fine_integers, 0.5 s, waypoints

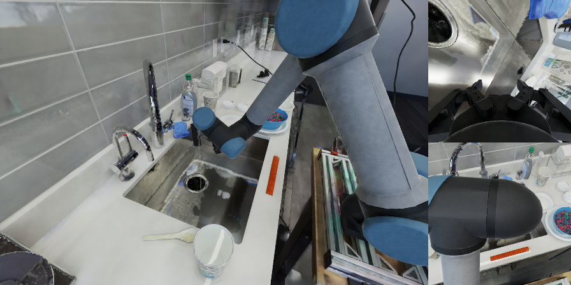R 568 -192 173, 6 -65 -76, 50 -64 58, 85. Camera 317 475 698, 30 -74 -60, -91 -40 4
56763,-19208,17305,23485,6617,-1679,8476

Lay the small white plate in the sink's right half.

55566,-26275,19976,21277,343,217,8489
